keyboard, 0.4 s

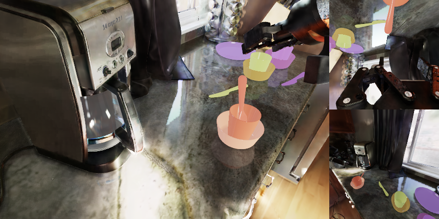R 203 173 448, -22 64 74, -96 -2 -27, 68. Camera 424, 1 60 80, 100 -1 0

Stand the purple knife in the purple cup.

> d21 r18 w42 k7 q14 l4 x1
